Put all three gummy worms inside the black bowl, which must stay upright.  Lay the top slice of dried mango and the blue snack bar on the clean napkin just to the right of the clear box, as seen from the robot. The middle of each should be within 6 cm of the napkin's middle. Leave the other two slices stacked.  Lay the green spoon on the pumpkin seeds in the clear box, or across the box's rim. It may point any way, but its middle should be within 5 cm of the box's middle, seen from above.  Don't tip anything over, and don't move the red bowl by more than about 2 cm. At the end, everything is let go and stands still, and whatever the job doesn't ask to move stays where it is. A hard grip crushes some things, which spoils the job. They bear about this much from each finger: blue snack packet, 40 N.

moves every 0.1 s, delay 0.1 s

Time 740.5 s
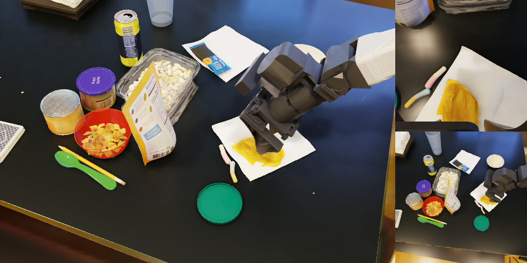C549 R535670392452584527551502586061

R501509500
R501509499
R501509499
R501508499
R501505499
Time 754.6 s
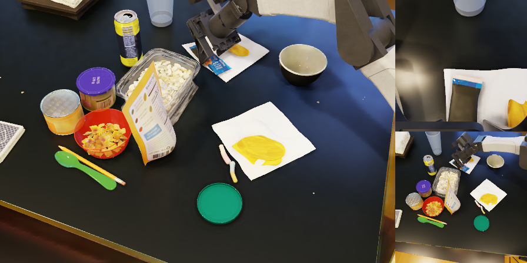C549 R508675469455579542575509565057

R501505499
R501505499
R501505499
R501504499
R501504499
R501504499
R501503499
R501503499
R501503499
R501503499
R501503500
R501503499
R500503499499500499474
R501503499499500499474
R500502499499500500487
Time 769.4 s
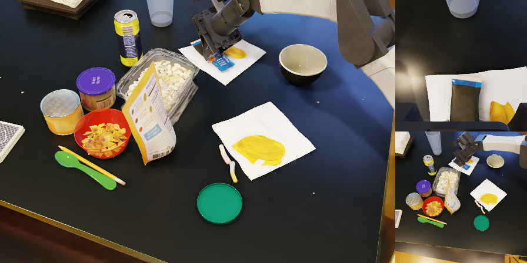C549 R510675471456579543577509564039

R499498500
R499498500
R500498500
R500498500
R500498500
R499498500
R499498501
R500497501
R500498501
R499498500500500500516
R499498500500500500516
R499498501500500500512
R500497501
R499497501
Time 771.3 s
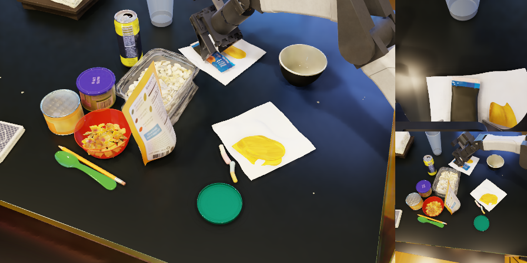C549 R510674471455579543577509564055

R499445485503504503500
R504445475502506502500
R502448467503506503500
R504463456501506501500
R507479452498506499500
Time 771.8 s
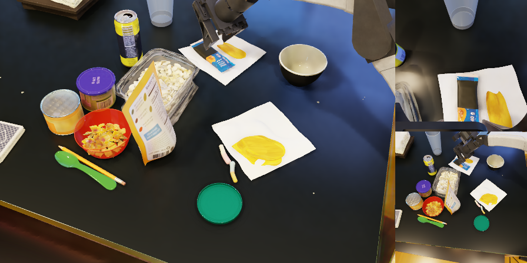C549 R512660465457578546579508560055

R509487453497507498500
R511488455498507498500
R511486455498508498500
R510485455498509498500
R508488454497510498500
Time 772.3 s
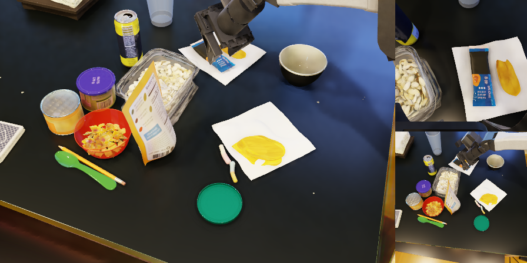C549 R515658447464582545583507555055

R507493454496511498500
R506497454495512498500
R506498454494512498500
R506497454494513498500
R506494455495513498500
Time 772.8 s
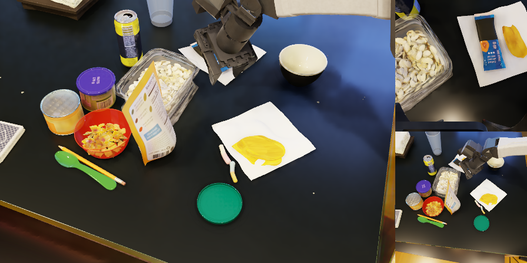C549 R517660429474587541589505545055

R505493455495513499500
R505493455495513499500
R506494455494513500500
R505495455494513500500
R505495454494513500500
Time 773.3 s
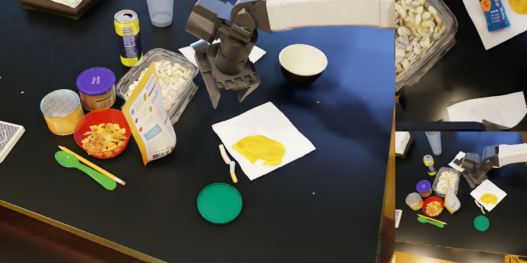C549 R519661412486592535594502533055

R505495454493513500500
R505497454493514500500
R505498454492514500500
R504497466494511501500
R504500468493510502500
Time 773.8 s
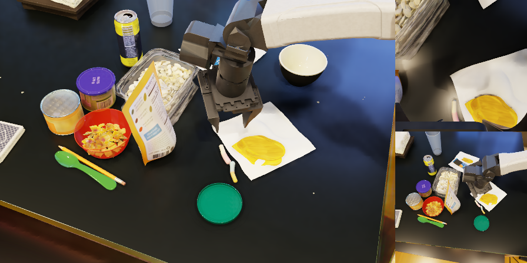C549 R520663395495596529598500519055

R505503470493510501500
R507504469493509500500
R505500474494506501500
R506503478494506500500
R506504483494505500500
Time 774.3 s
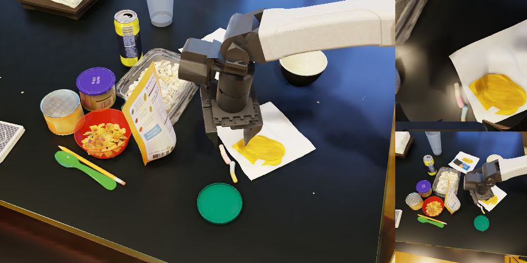C549 R521665387497597524600501509055

R507506484495505500500
R507507484495504499500
R506507484495504499500
R503506485495503500500
R504509485495503500500
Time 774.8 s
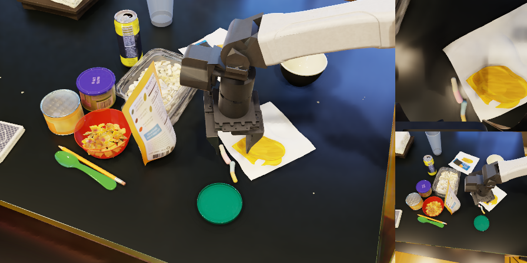C549 R522667384499598520600500503055

R505510486496503499500
R505508488497502499500
R505505490
R505505491
R505505491
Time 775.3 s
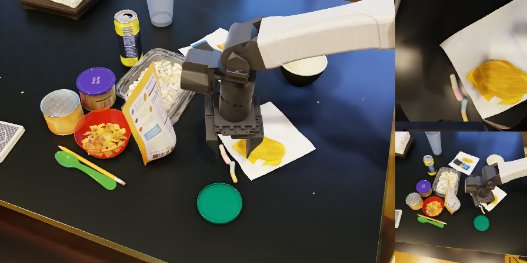C549 R522669382499598518600501500055

R505505491
R504502493
R501499496
R499497499
R499497500
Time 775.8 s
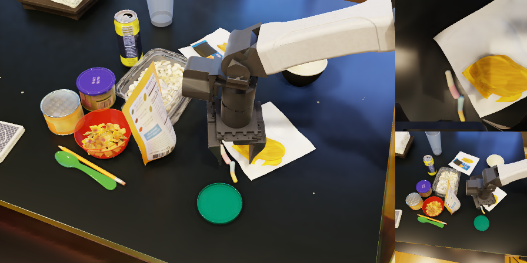C549 R524671380501599516600499500055

R500497500
R500497500
R500496500
R499496500
R499497501
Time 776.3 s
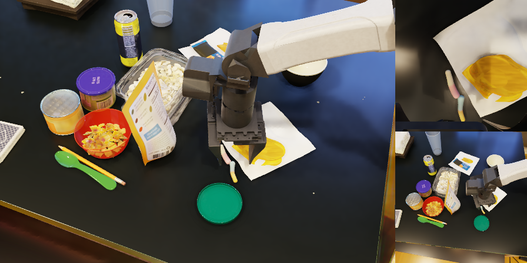C549 R524670380501599516600499500055

hold
hold
hold
R500507500500500500471
R500513499500499500471
R501518499500499499486
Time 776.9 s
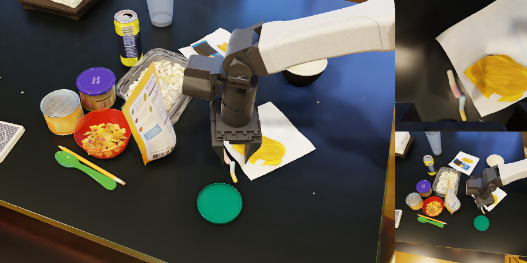C549 R523671380499599516600501500030

R503518498499499498507
R503517498
R504518498499500497500
R504519498499500497500
R504520498499499497500
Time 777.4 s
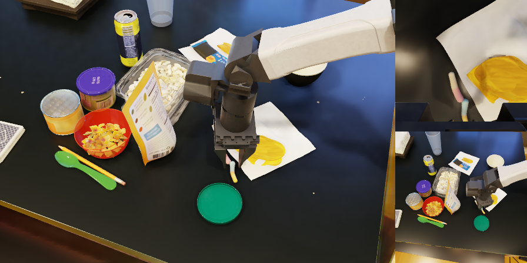C549 R522674380497599517600503500027

R505521497499499496500
R506519497499499496500
R505517497499499495500
R505515498499500495500
R505515499499500495500
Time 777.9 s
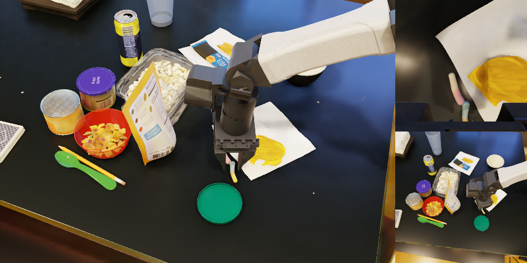C549 R522676380496599517600504501027

R505515499499500495500
R505515499499500495500
R504512499499500496500
R503507499
R501502500
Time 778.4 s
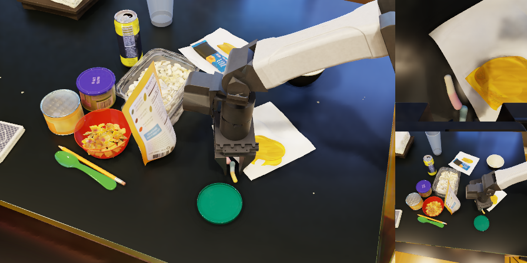C549 R523679379499599516600501501027

hold
hold
R500500500500500500473
R500500500500500500473
R500500500500500500488
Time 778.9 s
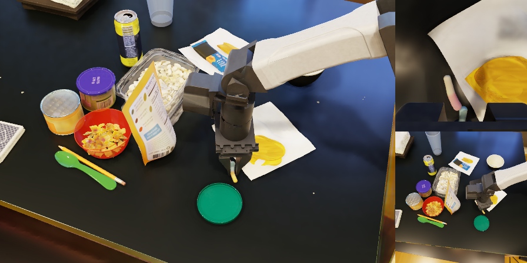C549 R523679379500599516600500501010

R500500500500500500491
R500500500500500500491
R500500500500500500492
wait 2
R494486501501500505492
R487471503502500509492
R494462513502496509492
R500453523502492508492
R505452533502489508492
R508457542503489508492
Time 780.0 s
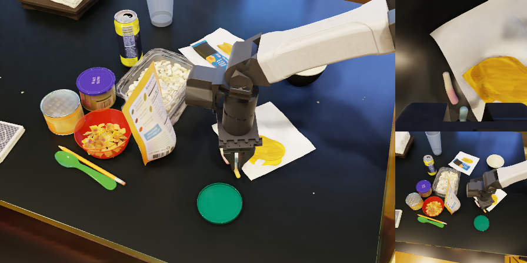C549 R524674381499599515600501505008

R513464545503488506492
R516468543503487505492
R516469542503485505492
R516469543503485506492
R516469543504484506492
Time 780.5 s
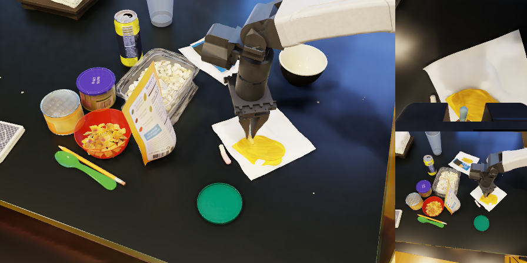C549 R531668396497599514599501517008

R516469544504484505492
R517469544505483505492
R517471544505483506492
R518472544505483505492
R519472544506483505492
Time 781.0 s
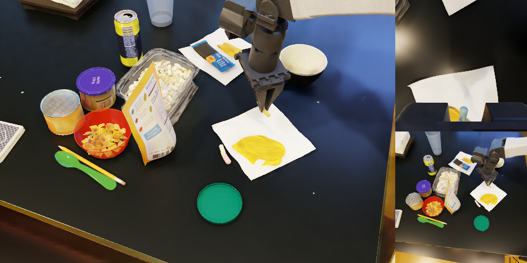C549 R539664411495599513595501532008

R518473545506483505492
R520475545506484505492
R521477545506484504492
R523481544506485504492
R524485543505486503492
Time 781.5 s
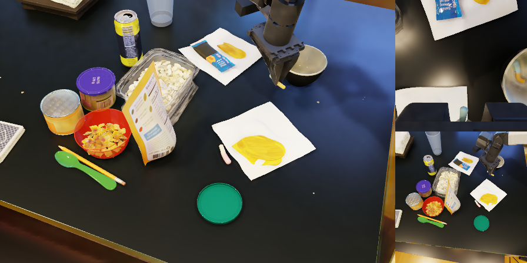C549 R547659427490598515588502547008

R524488543504487502492
R524491543504488502492
R526496542504489502492
R526505539503490502492
R525511538504491502492
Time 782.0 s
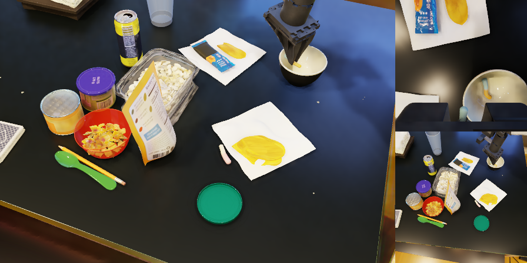C549 R557657441487598515582502557008

R518518532504492502492
R514521523503493501492
R512524513501495500492
R511519506499496499492
R510517504
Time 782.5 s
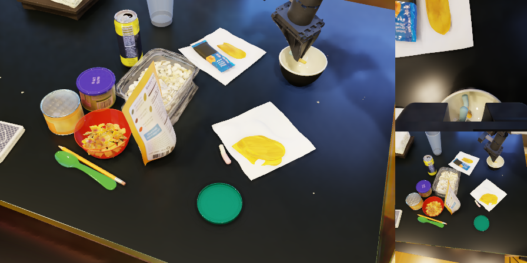C549 R561664451483597518577502563008

R508514505
R507515505
R508514504
R508513503
R508512504
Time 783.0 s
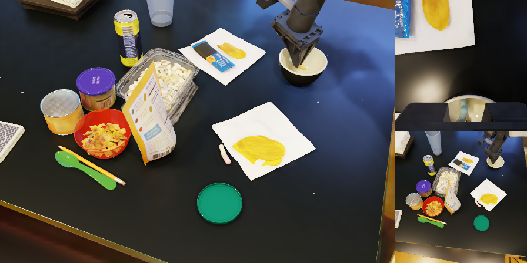C549 R562669451483597517576502565008

R507512504
R507513504
R507510503
R508506503
R507504504
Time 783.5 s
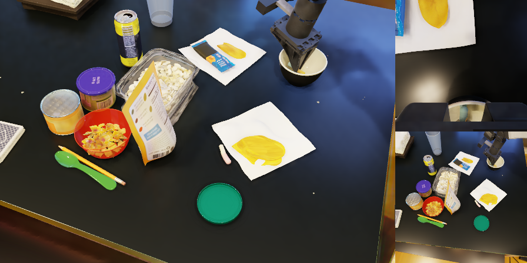C549 R562672451483597517576502565008

R507503504
R507503504
R507503504
R506502503
R503501502
hold
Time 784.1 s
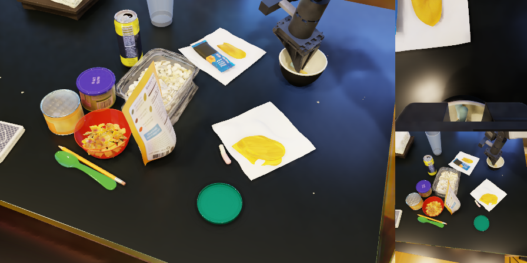C549 R564673452484597517576502564008

hold
hold
R500500500501499500519
R500500500501499500519
R500499500500500500517
R499497500
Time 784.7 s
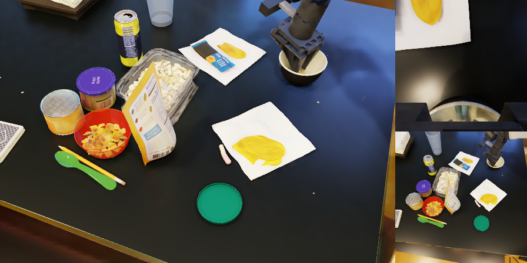C549 R564674452484597517576502565028

R499497501
R499497501
R499497501
R496482506505500503500
R493466511509500506500
R488451504508503504500
R483436497506506503500
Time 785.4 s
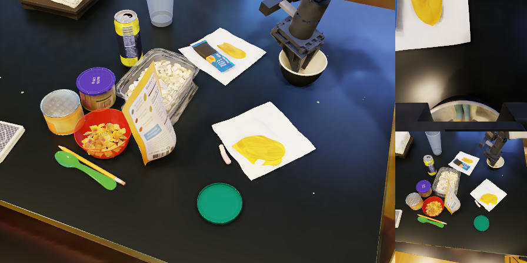C549 R564672452483597517576502565027

R476437490505510502500
R467444484505511502500
R466459477503511501500
R468469475502512501500
R469479475501513500500
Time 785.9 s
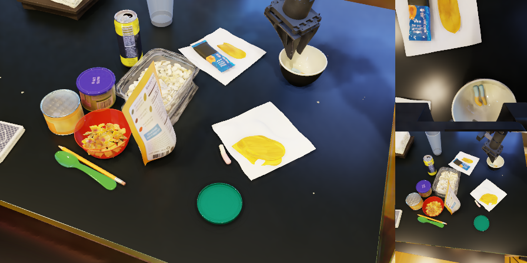C549 R556656444486598516581502558027

R469485475501513499500
R468492475500512499500
R468500474499512499500
R470506473498511498500
R471509471498511498500
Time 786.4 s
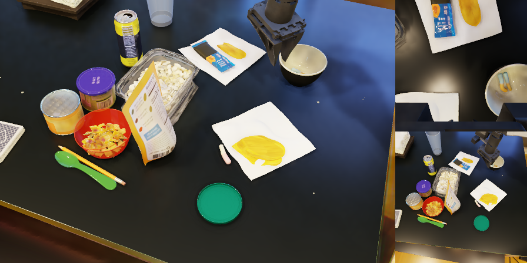C549 R545652433490598515587502549027

R471508470499510498500
R472507469500509499500
R473507468500508499500
R475509468500508499500
R476511467500507498500
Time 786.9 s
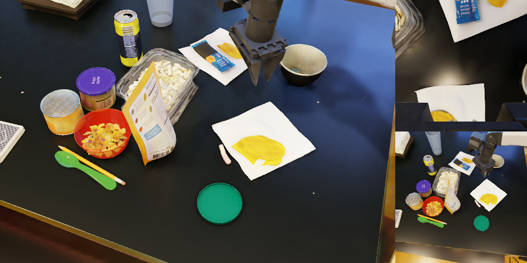C549 R536654421492599513591502542027

R477513466499507498500
R478515465500506498500
R479515464500506498500
R479517464500506498500
R479519465500506498500
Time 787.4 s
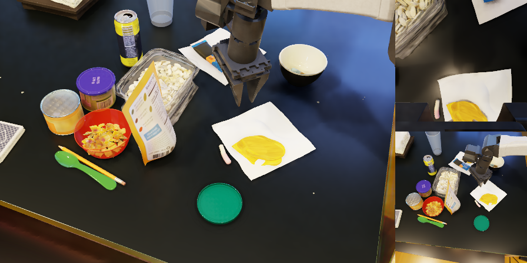C549 R526657406492599513593503538027

R487517477501505498500
R489518480501505497500
R491517482501505497500
R489519481501504498500
R491515485501503499500
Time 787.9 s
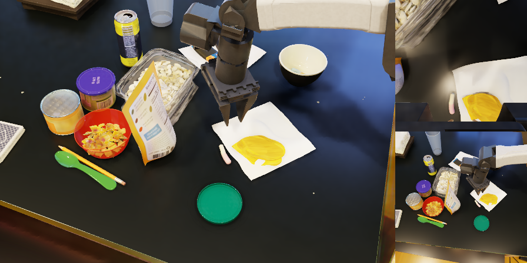C549 R520661397493599513594502534027

R495516489501503498500
R497517492501503498500
R497519492501502498500
R498519491501501497500
R499517491501501497500
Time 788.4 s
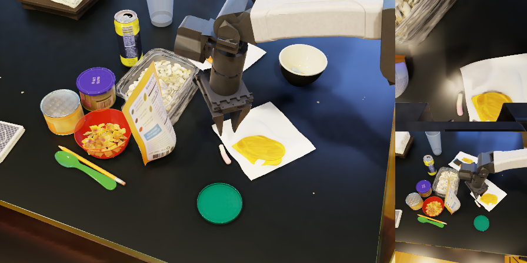C549 R518664394493599513595503532027

R499516492501501497500
R499516493
R499515493
R500513494
R500511495
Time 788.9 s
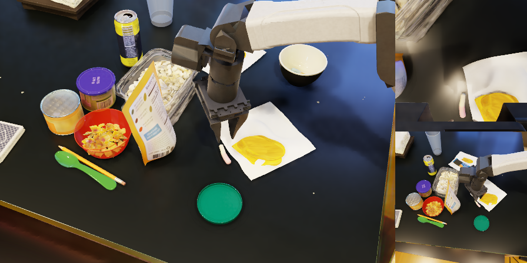C549 R517667392493599513595502531027

R500509496
R500509496
R500508496
R500508496
R501507497
R501505498
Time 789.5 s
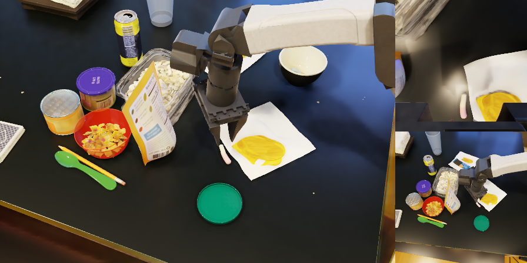C549 R517669391495599513595501531027

R501502500
hold
hold
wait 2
R500507499
R500513499
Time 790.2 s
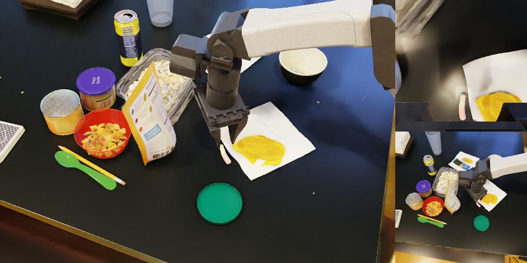C549 R517670391495599514595500531027

R502515499
R503514499
R502512499
R502511499
R501510499
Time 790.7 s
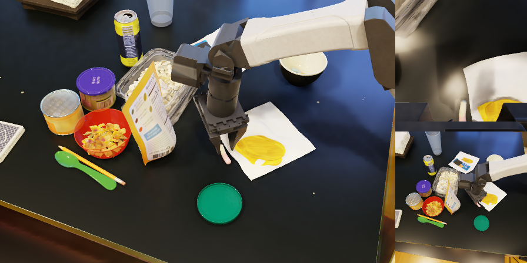C549 R517676391495599514595500531027

R502510499
R502510499
R502508499
R501505499
R501503499
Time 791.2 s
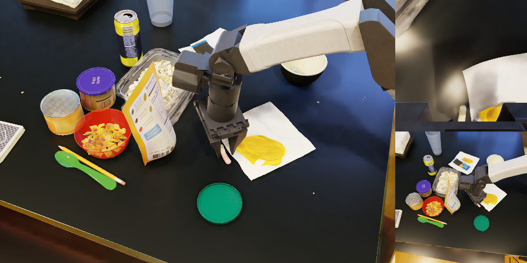C549 R518679391495599514595500531027

hold
hold
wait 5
R500500500500500501472
R500500500500500501472
R499499500500500501487
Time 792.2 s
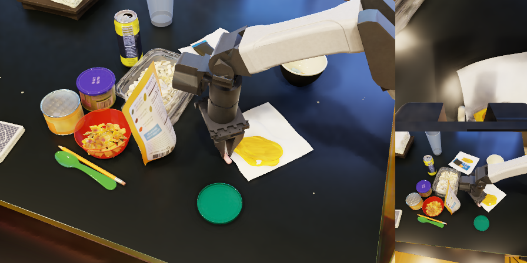C549 R518680391496599514595500531010

R499499499500500501492
R499499499500500501492
R499499499500500501492
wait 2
R493484501501500505492
R487469503502500510492
R494460513502500509492
R502452522502499509492
R510451531502499508492
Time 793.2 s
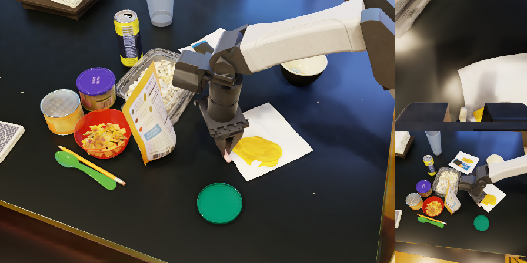C549 R518678391494599515595501531008

R514453540502498508492
R519459543501498507492
R522464541501496505492
R523466539501495505492
R523466537502493505492
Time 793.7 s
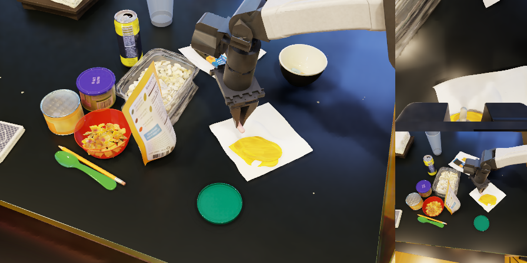C549 R526669405493599515595502530008

R523466538502492505492
R524466538502491505492
R524466539503490505492
R522464540504489507492
R522463541505488507492
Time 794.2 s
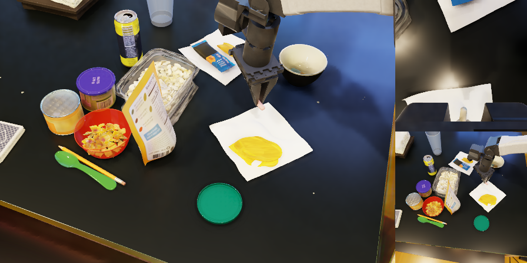C549 R537666418494599513593501536008

R522463541506487507492
R523464541506486506492
R525465540506485506492
R525467540507485506492
R527470540507485506492
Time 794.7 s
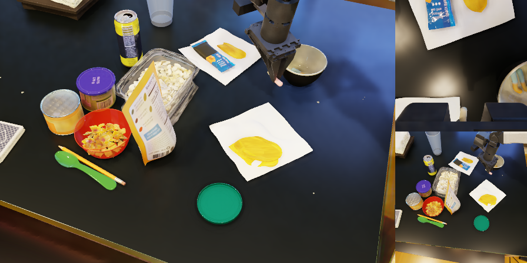C549 R547662432491599513588501547008

R528474539506486505492
R529477539506487505492
R529486535506488505492
R528497531506489504492
R522508523505490504492
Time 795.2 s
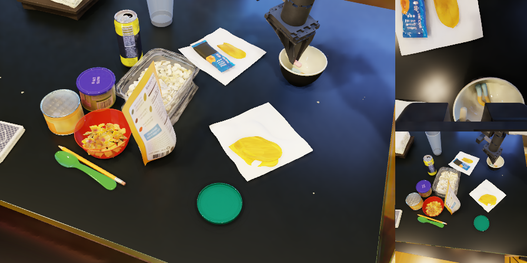C549 R557660444488598515583502556008

R519514512502492502492
R514512507501493502492
R508503505501495502492
R506503504501497502492
R505504505502498502492
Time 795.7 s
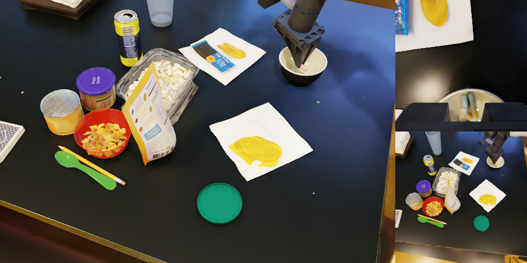C549 R562668450485598517578501563008

R506506504
R506505503
R506504504
R506504504
R506504504
